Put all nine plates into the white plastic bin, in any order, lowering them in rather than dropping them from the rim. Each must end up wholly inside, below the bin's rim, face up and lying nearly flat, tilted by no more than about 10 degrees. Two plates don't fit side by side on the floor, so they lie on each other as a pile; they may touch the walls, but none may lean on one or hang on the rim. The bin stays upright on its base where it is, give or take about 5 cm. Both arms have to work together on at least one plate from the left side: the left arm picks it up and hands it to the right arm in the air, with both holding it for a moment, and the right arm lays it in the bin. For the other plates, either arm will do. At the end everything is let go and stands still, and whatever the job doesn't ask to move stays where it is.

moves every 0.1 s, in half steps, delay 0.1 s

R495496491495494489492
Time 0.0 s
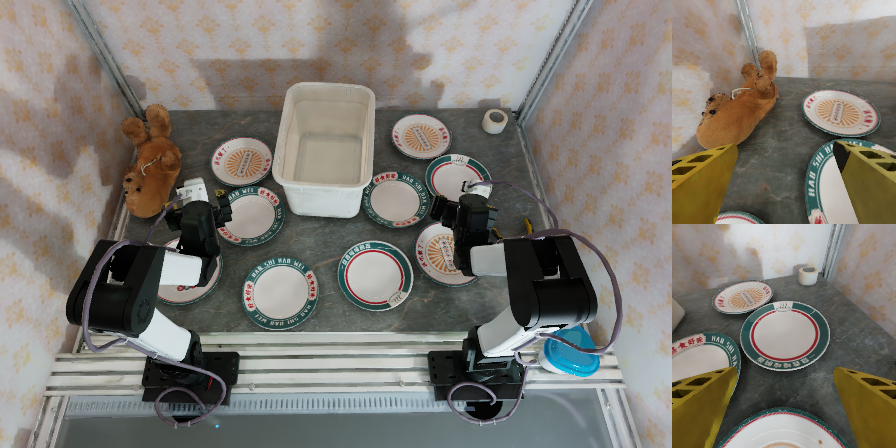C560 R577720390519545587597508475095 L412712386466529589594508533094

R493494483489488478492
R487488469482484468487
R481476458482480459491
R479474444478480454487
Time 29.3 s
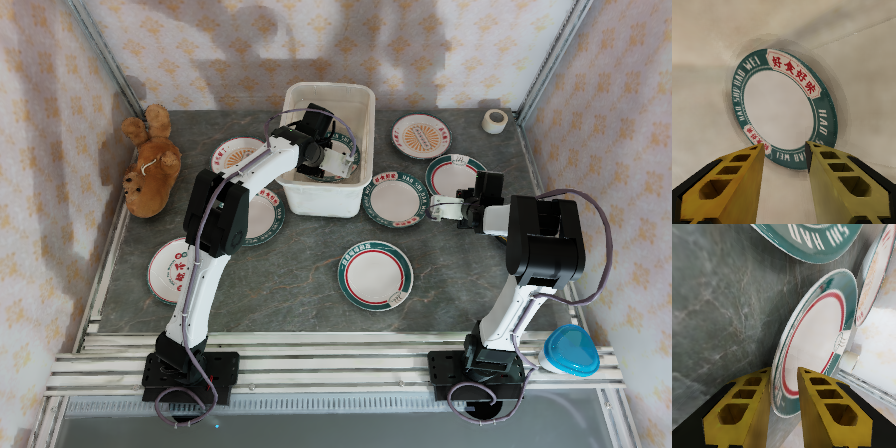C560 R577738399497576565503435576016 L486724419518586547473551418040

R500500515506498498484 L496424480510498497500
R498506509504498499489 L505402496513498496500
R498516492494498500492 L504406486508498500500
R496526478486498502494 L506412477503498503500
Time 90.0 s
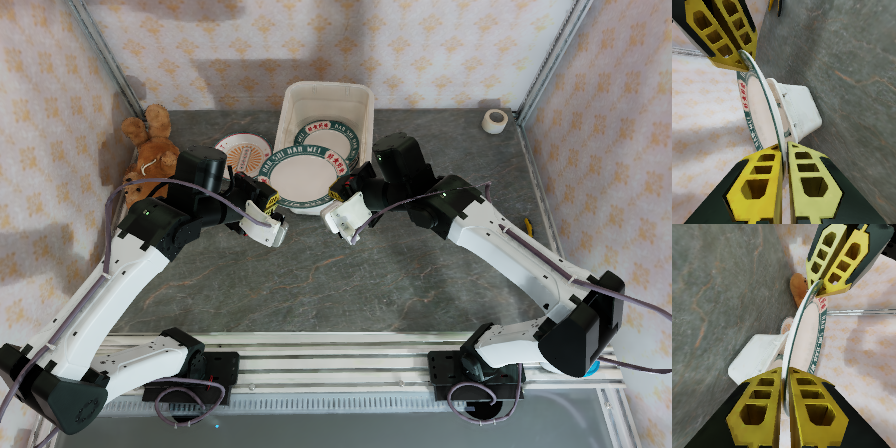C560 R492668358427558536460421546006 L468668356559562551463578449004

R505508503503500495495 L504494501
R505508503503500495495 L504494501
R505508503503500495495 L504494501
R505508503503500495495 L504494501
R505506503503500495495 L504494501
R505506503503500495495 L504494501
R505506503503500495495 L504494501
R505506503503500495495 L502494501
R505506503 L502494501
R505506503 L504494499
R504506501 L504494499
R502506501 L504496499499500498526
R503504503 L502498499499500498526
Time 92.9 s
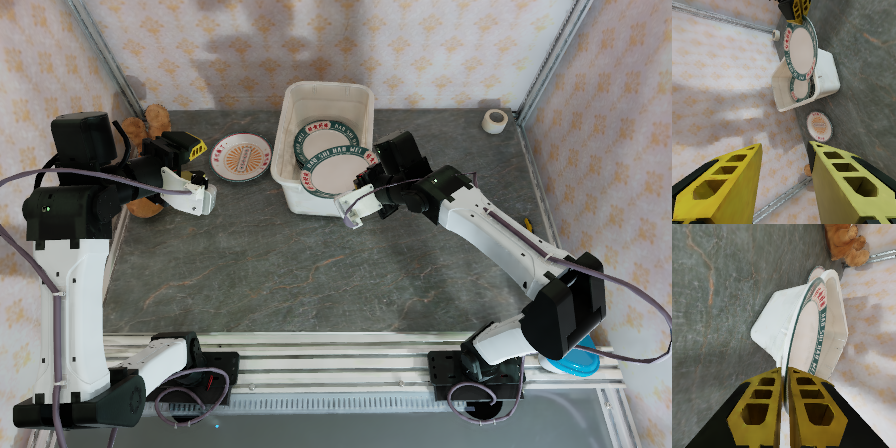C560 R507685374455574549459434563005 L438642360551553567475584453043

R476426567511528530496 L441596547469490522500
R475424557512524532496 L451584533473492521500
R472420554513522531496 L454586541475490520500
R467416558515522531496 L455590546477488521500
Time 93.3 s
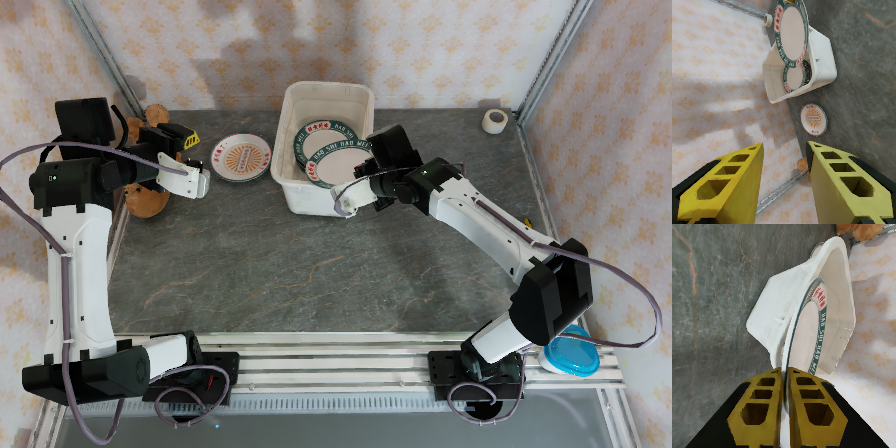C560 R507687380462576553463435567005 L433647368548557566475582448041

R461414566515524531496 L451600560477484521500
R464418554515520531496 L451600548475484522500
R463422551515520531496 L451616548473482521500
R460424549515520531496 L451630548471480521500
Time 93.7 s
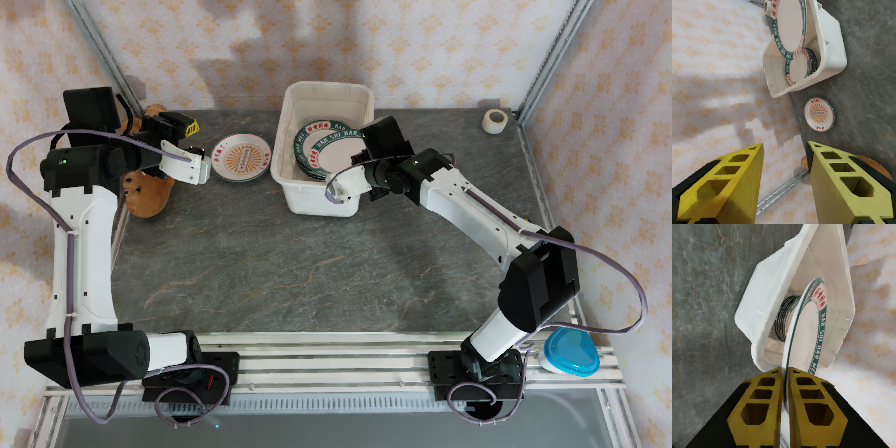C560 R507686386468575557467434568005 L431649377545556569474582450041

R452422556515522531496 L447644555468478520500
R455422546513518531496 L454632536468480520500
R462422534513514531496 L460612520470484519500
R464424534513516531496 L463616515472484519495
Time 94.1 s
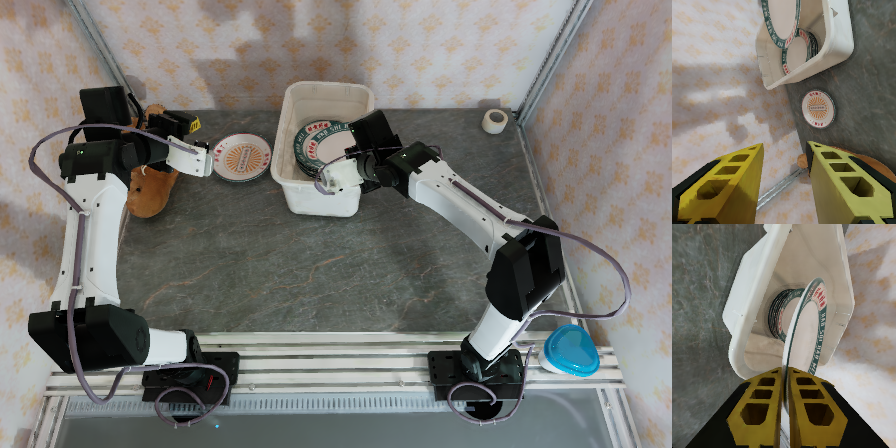C560 R504686392472575560469433568005 L428657385540558570476581447041

R458426542513518530496 L460636526470484517495
R457428538513516530496 L462638520466484518500
R456430540513516530496 L459646524466482518500
R463432532513514530496 L464624511470484517500
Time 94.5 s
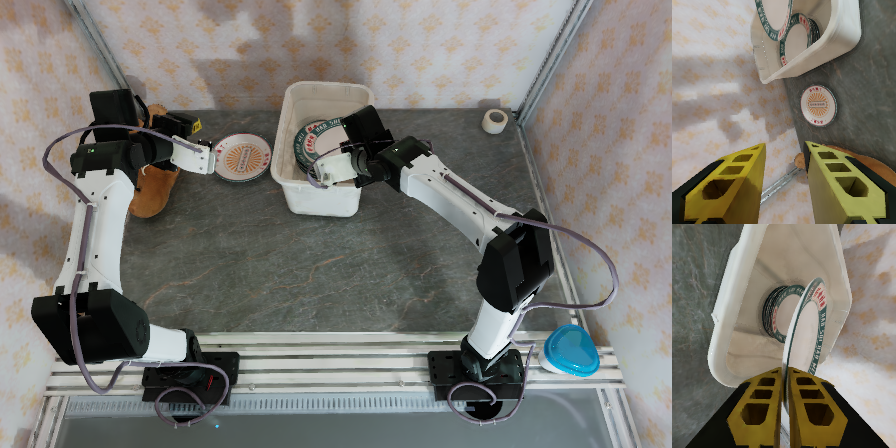C560 R502685395475574562471433568005 L426664391537559571477580445037

R461428538513518530496 L464638513470484517500
R458428542515518529496 L465656515468484518500
R460428535513516530496 L468646505468486518500
R458430535513516530496 L467650508468486520500
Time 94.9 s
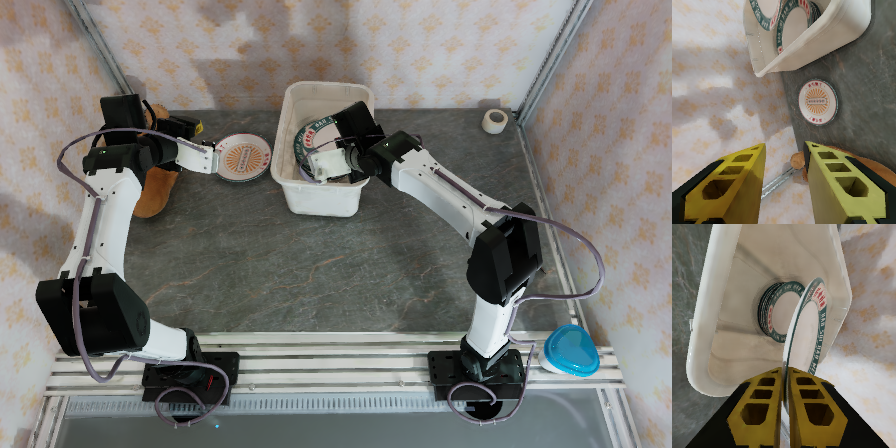C560 R499685399479574564473432568005 L424673396535560572479580443037

R467432529513516530496 L470626498472488519500
R462434534512516528496 L469642501470488519500
R461434537512518528496 L469660501468486518500
R463434532513516530496 L471648494468488518500
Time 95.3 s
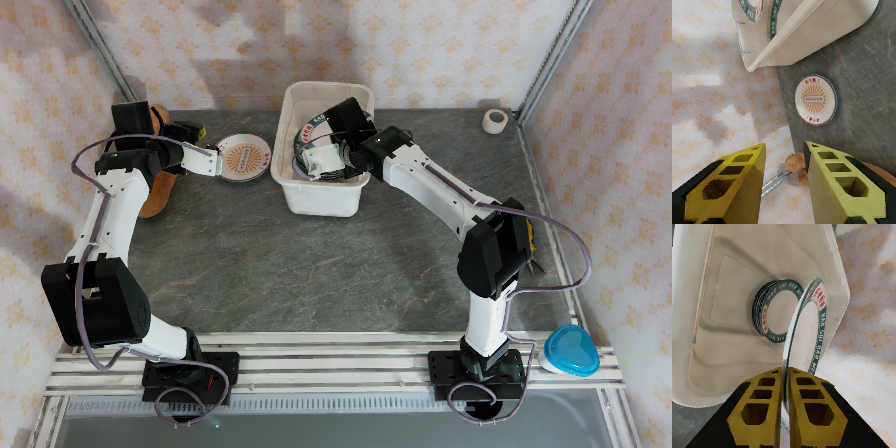C560 R498685402482574565474433569005 L423680400532560573480580443037

R463436532513516530496 L471656494468488518500
R469436524512514528496 L473630487472488519500
R465434531512516528496 L472646490472488519500
R463436532512516528496 L472662490470488517500
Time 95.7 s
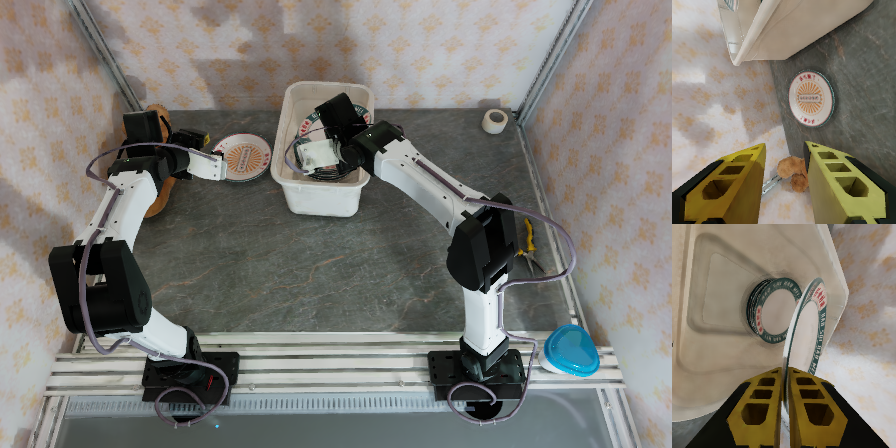C560 R496684405485573566475432569005 L422688403531560574481580443037

R468438526513516530496 L473650485468490518500
R468440526513516530496 L472656483468488518500
R471442523512516528496 L475652485470488519500
R468440526512514528496 L475658486470488519500
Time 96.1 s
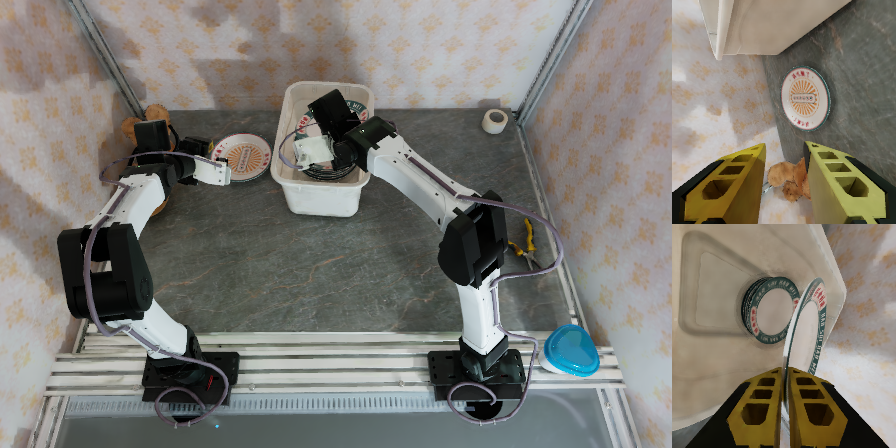C560 R494684407488573567476432569005 L421698407529561574482579442037

R471440521513514530496 L477644478468490518500
R474440518513512530496 L478634473470490517500
R476440517513512530496 L477622471472492517500
R474440518513512530496 L479626473470492517500
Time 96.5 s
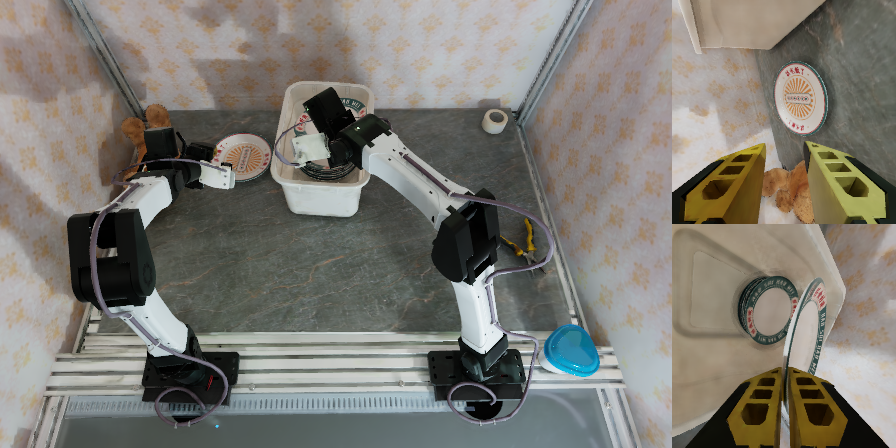C560 R493684408489573568476432569005 L421705410528561574482579442037

R473440516513512530496 L483632470468492518500
R475440514511510530496 L484628465468492518500
R477440513511510530496 L485620463468492518500
R477440513511510530496 L482618461468492518500
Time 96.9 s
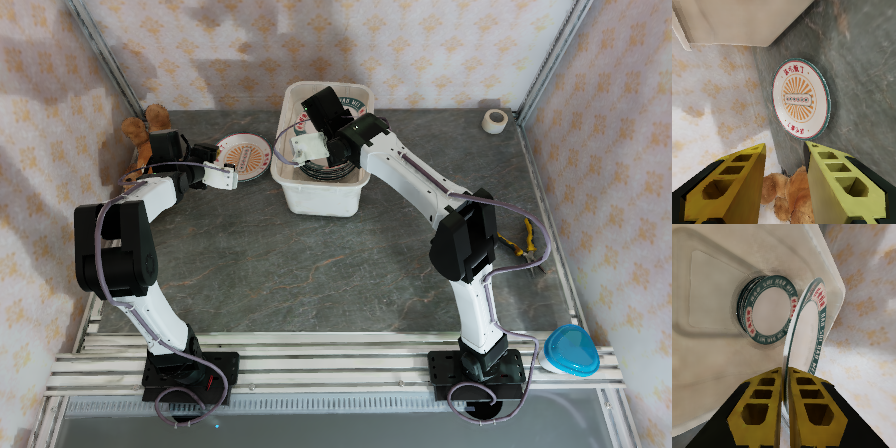C560 R493683409490572568477432569005 L422710413528561574482580442037

R479446513510510528496 L482618461465492516500
R481464508507506523496 L482620461465492516500
R487482504505504517496 L482620461465492516500
R488492503503502512496 L482610459468492518500
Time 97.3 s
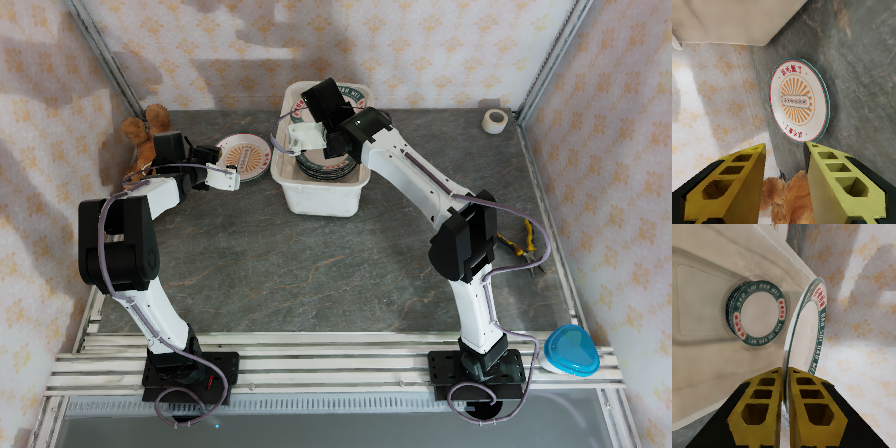C560 R491677410487569571486427567005 L422713414529561574482579441037

R490494503503500510496 L479600458468492518500
R492496502502498506496 L479596456468492518500
R494498500 L478596454468492518500
L478596454468492518500
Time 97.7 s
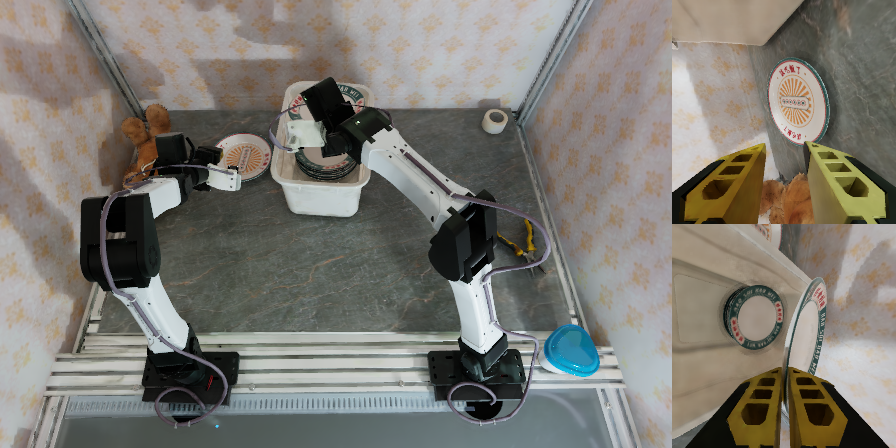C560 R490676411484567572490426567005 L422714414529561574482579442037

L478596454468492518500
L480592454470492517500
L484574459473494514500
R503502497 L487546469481496512500
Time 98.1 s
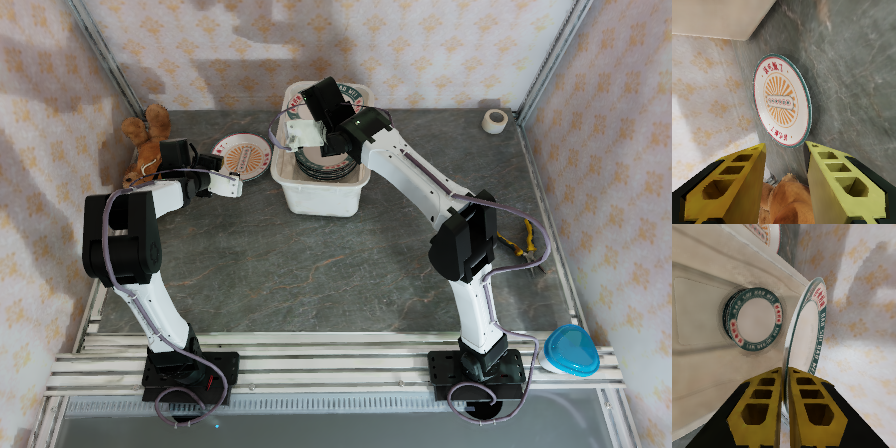C560 R490676411484567572490426567005 L421723411524568569481573435037

L490524480488498508500
L494514487491500505500
R502496499 L499508490
R502496499 L501502496
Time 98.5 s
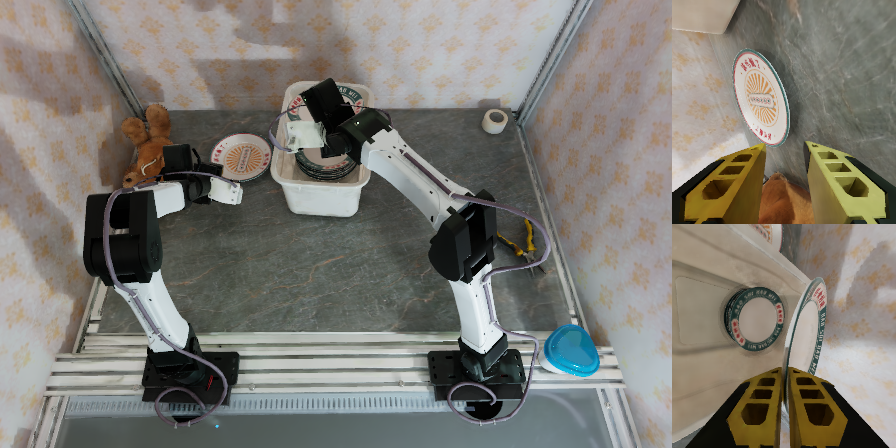C560 R490677411484568572489426567005 L419726408520573565478568430037

R502496499
R502496499 L501494504
R502496499 L501494504
R502496499 L502494506
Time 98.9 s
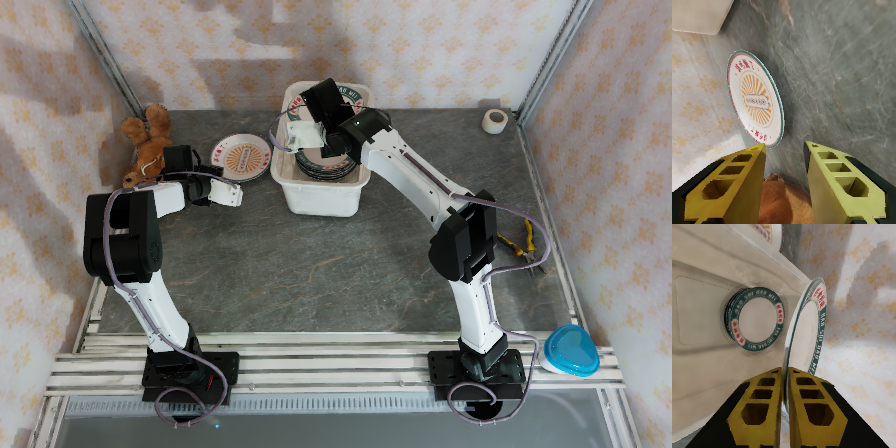C560 R490677411484568572489426567005 L420726408520574564478567429037

R502496499 L502492506
R502496499 L502492506
R502496499 L502494506
R502496499 L502494506
R502496499 L502494506
R502496499 L502494506
R502496499 L502494506
L502494506
R500524508496498499496 L505508509
R501552516491496498496 L508524512
R499580523487494498496 L508530514
R496602530484494496496 L509528516
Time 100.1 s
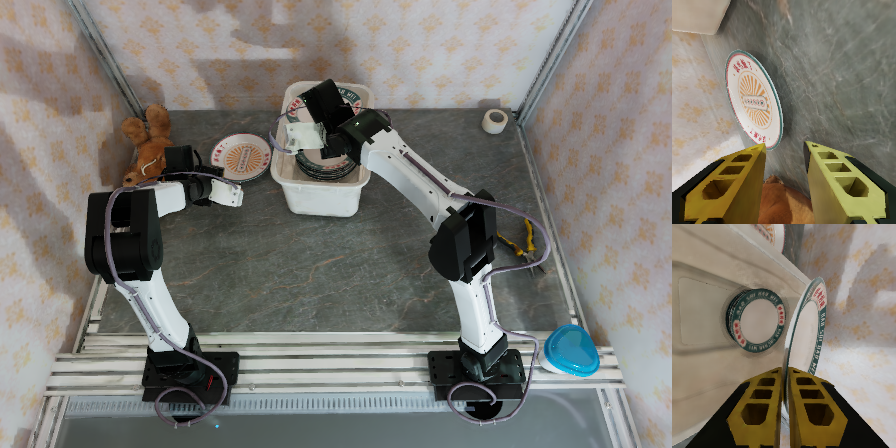C560 R489680410482569570487428568005 L420730408521575563478567429037

R499616538482494495496 L506516519506498498500
R494608537484496494496 L504506520508498498500
R493622533484496494496 L502504522508498498500
R493628527484496494496 L505504524506496498500
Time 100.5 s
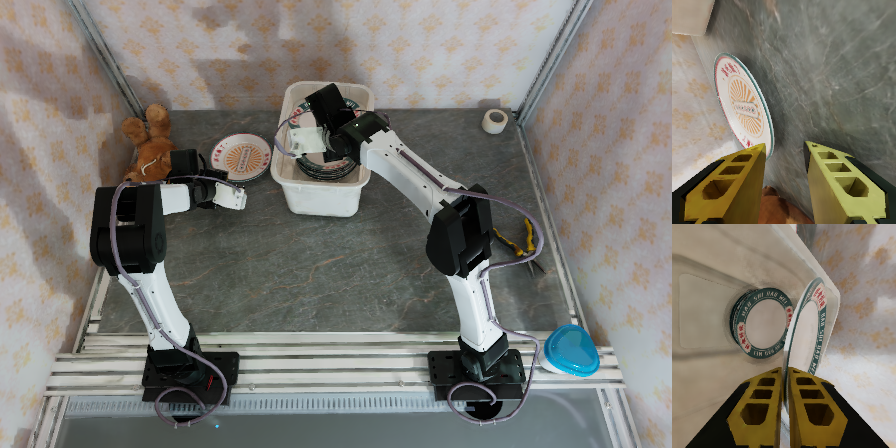C560 R490689414482573566485432572005 L421733409521575563477567429037

R494634529484494494496 L505504526506496498500
R495626526486496496514 L508504527
R498616521489498497500 L505506530
R500596513486498496509 L504504536504496499500
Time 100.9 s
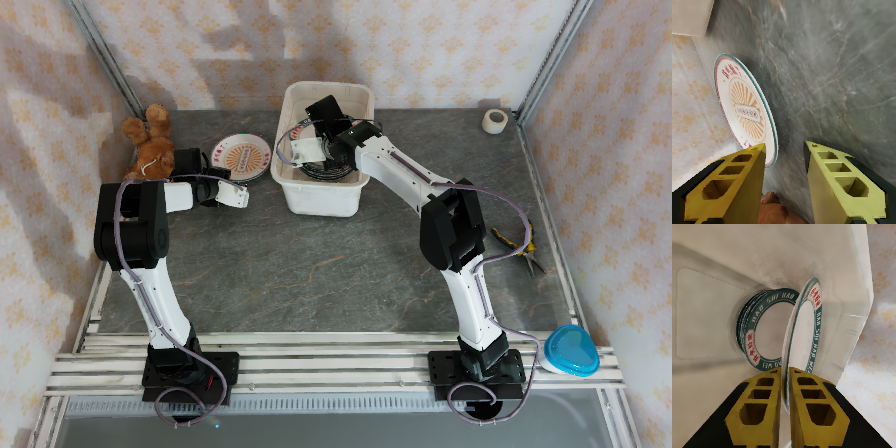C560 R489700417481575564484434573018 L422734413522574564477567430037

R502592506481500493500 L503502539504494499500
R502596506476500490504 L506500540502494499500
R504604505469500488506 L505502538502494499500
R509618495463498486507 L503510532500494500494
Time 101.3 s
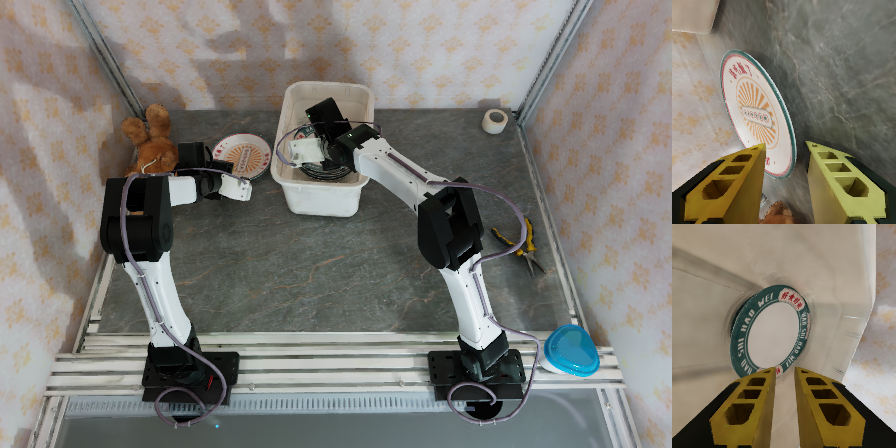C560 R487701420479573565485432572021 L424733419523572566477570432037

R517634480458498483500 L501516525496494501494
R527630463457498481517 L499518519496492501481
R526616453459500481515 L500518515498492501484
R524578455468500484508 L498518509498494501476
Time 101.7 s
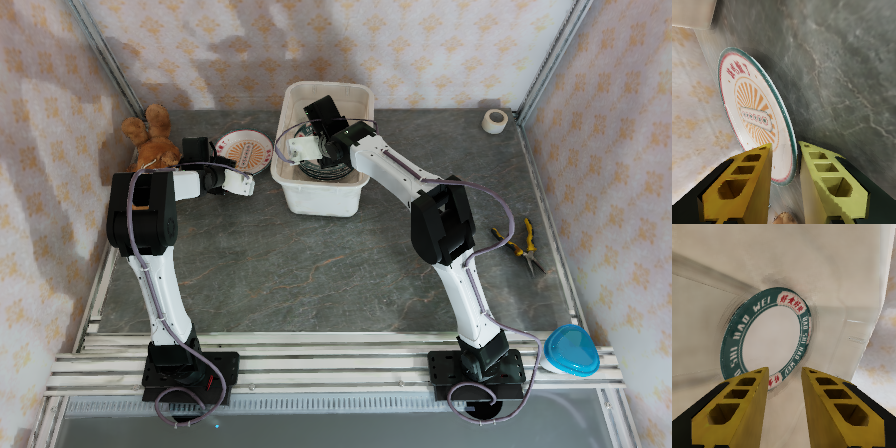C560 R487704421479575563484434574039 L425736422523573565477569431016

R525548457475500486500 L496516507500494500484
R529518462480502487500 L494504508500494500492
R532490466482502489500 L494508495496494499493
R532480468482502489500 L495512489492494500494
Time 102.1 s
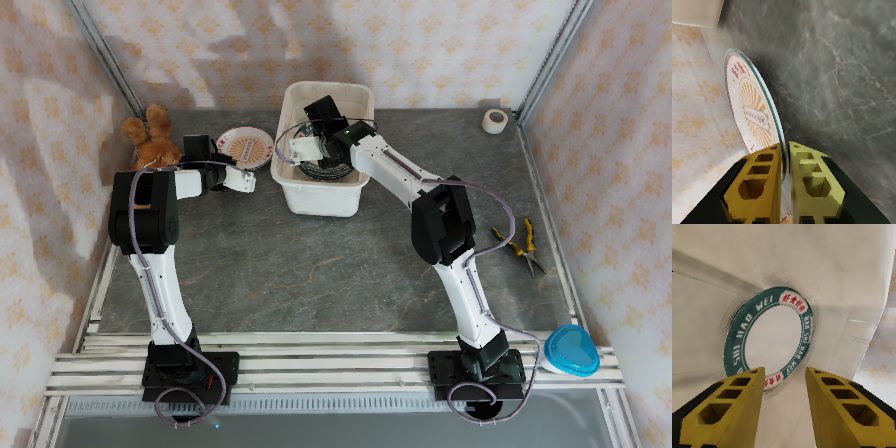C560 R487703420480576562484435574039 L425734425523570568477571434007

R542454467485504492500 L494482487492494500494
R558438462485506492500 L494450487492494500494
R587440449485506490500 L489406483495490497494
R609444445486506489500 L483366478499488496495
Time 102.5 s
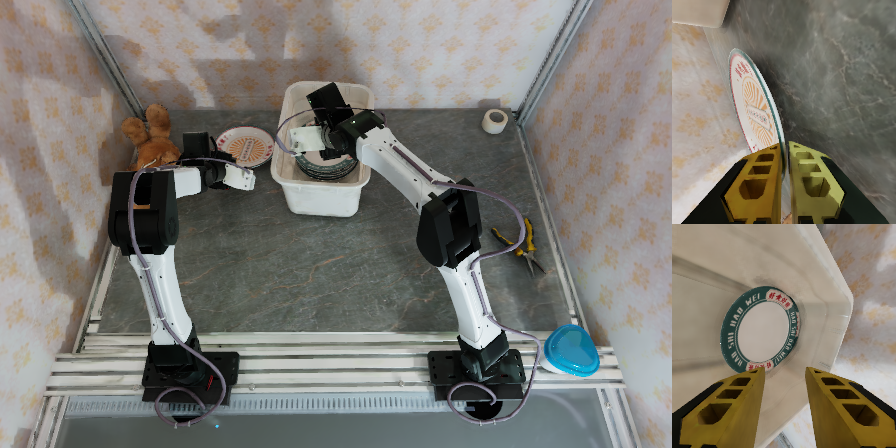C560 R490688419478573565487432572039 L425730425523571567477571433005

R616474441484506488500 L481360477502486493496
R611512438479504485500 L481344493513484494496
R571552452475502485500 L485360513522486496496
R562564457475500485500 L483352520526486495496
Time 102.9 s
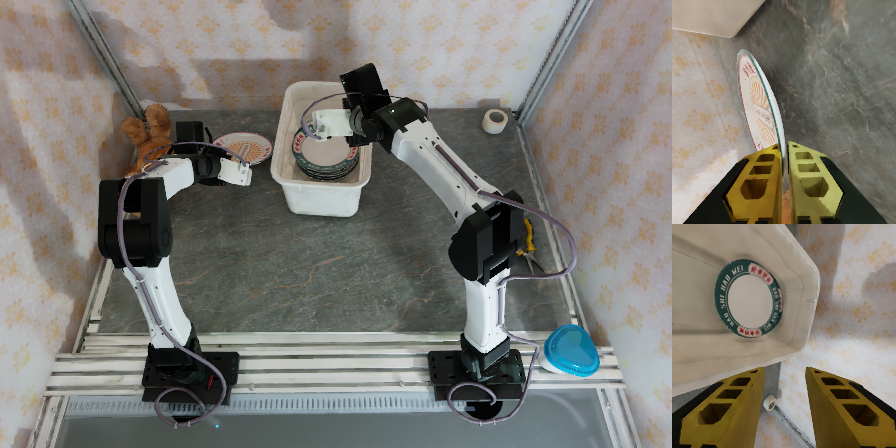C560 R506673413481569570491428568039 L425720419522576562481565427005

R544566464475498486500 L483374520524488495496
R562556457478498488500 L486360515526486495496
R576538455483500492500 L487342512527484494496
R561538459484500494500 L487352514530486495496
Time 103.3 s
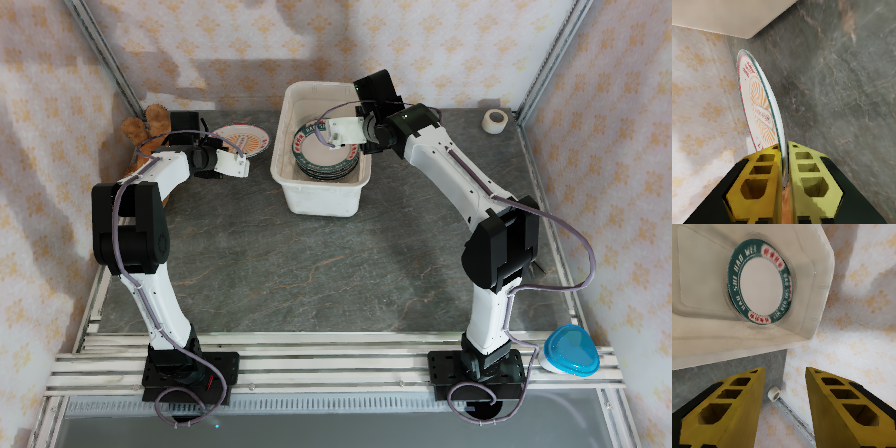C560 R514676409484572568489430571039 L425713418522576562485565425005

R562532461486500496500 L491338517532486495496
R538540472484496496500 L491360517530488497496
R553554461482496495500 L500356513528488496496
R567552457482498495500 L508348506530488495496
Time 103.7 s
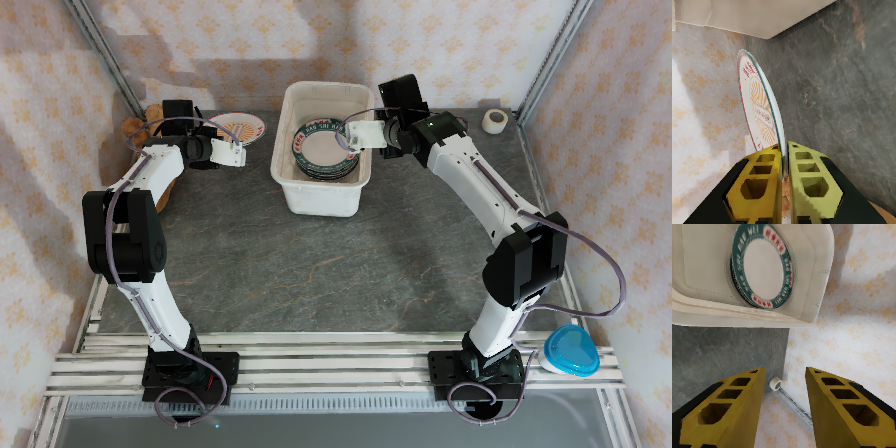C560 R523674406485570570490428569039 L424703418520573565489567427005

R578552448484498496500 L517334501530488495496
R555544461484498496500 L516346506532490495496
R529542473485496498500 L511364509530492497496
R531548470483496499500 L516372506529492498496
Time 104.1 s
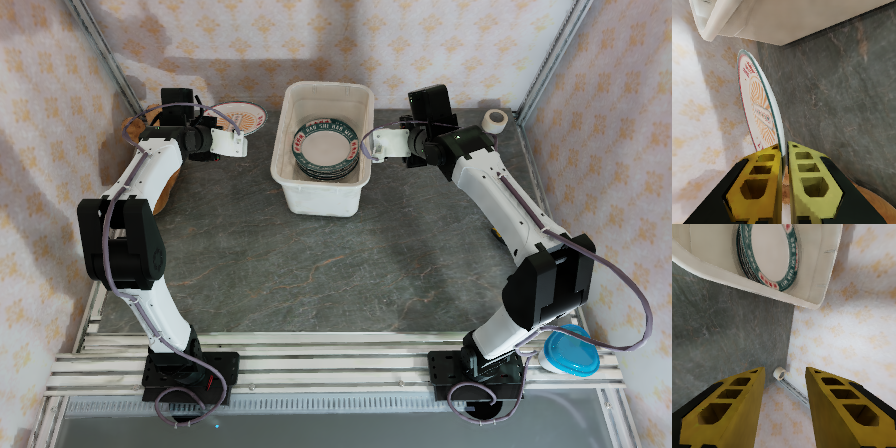C560 R533672401486568572491427567039 L428692418520571567491570429005

R552560458480496497500 L527372500526490497496
R578558446480498497500 L543358496528492496496
R558546456483498499500 L535360498532492495496
R552542456483496499500 L541360496532494497496
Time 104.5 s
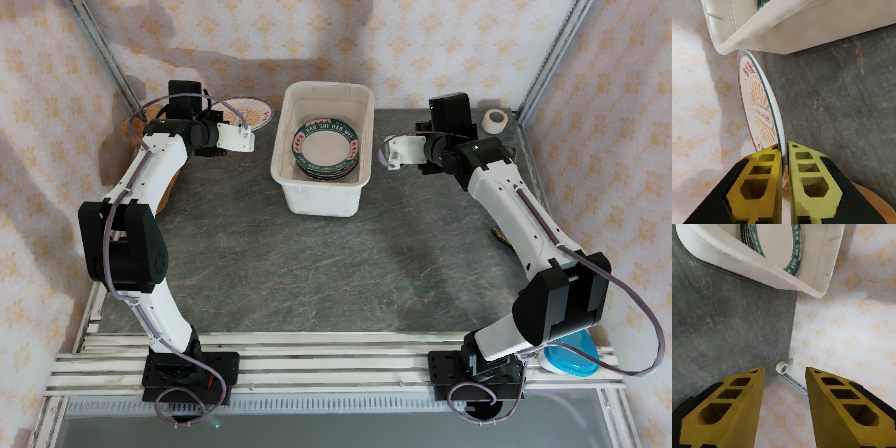C560 R544673396488568573492426567039 L434687416520572566491569428005

R551548454483494499500 L544366495530492497496
R568558447479496500500 L557368496530494497496
R552556456479496500500 L547378497530494495496
R543550456480494502511 L549388496528494496496
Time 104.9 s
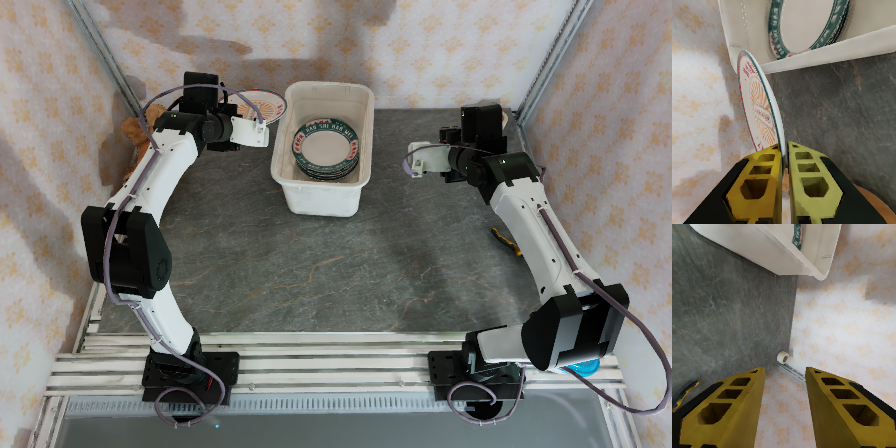C560 R555672391490566575494425565039 L445681414521571567489570429005

R545556454480492502511 L553396497527494498496
R559560445478494502506 L563396496527494498496
R543556454478494502500 L552402501528496496496
R531552457478492502525 L556418505526496495496
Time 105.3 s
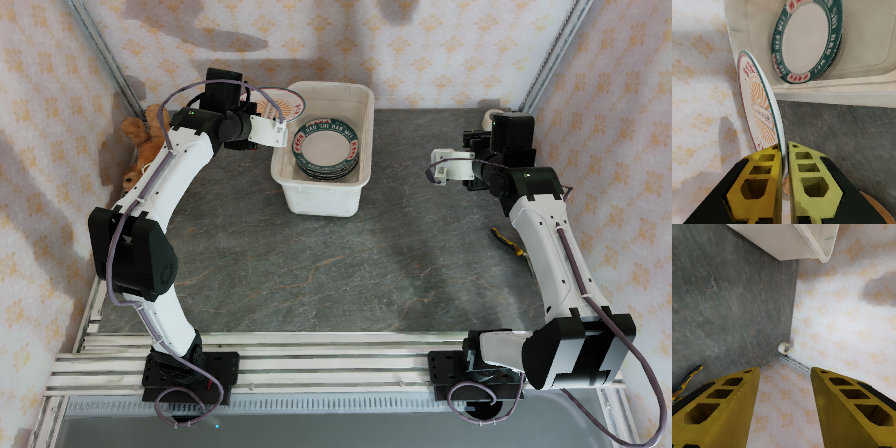C560 R565671386492564577494423563050 L456677411523571567485570430005

R529558456474492503525 L554436507522496498496
R544564450473494506513 L565442508522496498496
R530566454471494507500 L552444514522496498496
R516568454469492509520 L555454515520496496496
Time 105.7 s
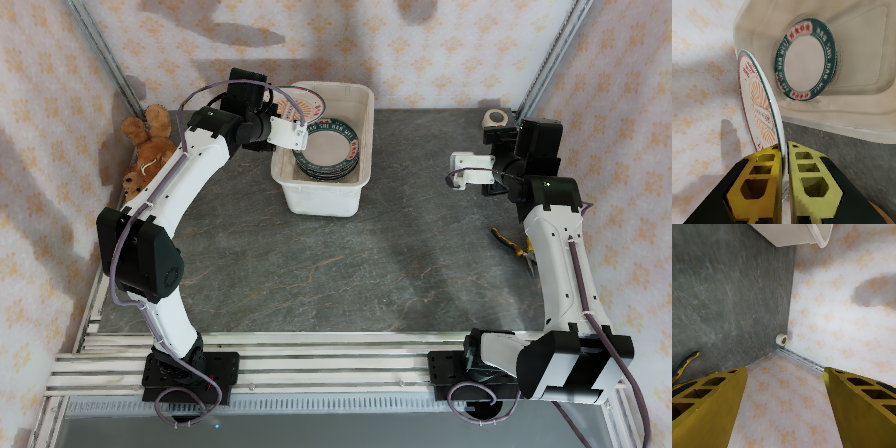C560 R574669383495561579494421561074 L467676408525571566480570432005

R504572457467490510520 L547458519520494496496
R506574457467492510510 L546458522520494496496
R507574458467492510500 L544456521521494494496
R499572461468492512500 L535450521521494494496
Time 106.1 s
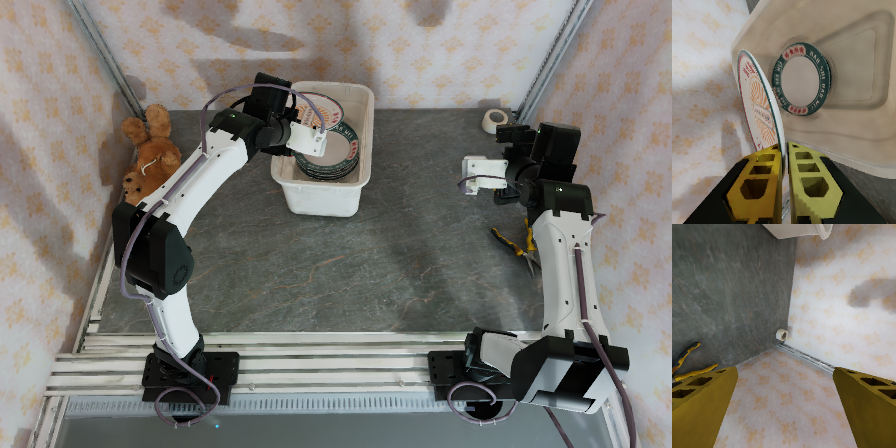C560 R577669381495561579492421560093 L475679407525573564476569431005

R494572466469492513500 L527448521521492494496
R487574469469492513500 L520444525522492491496
R483574472467494514500 L516446527522492491496
R483572472469494513500 L516448525521492492496
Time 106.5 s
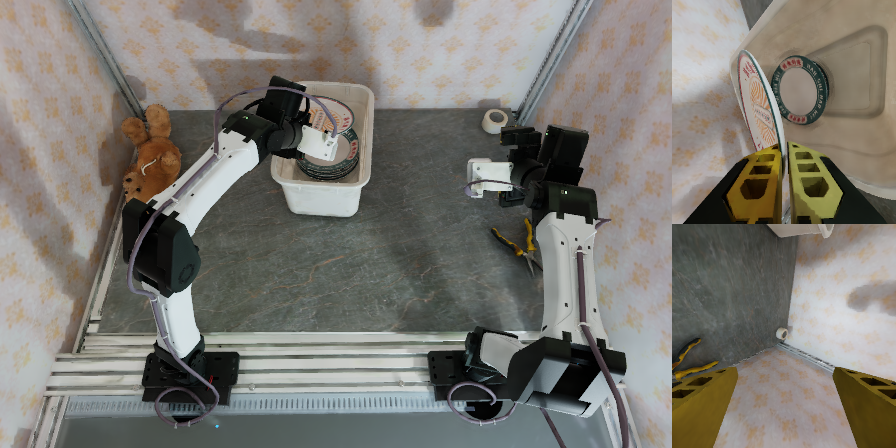C560 R578669380494561579491421560093 L479680406526573563474568431005

R485570471469496513500 L516448527522492491496
R486570473469496513500 L518448526522492491496
R486564475470496511500 L518448526522492491496
R490554480474498510500 L512446528522492491496
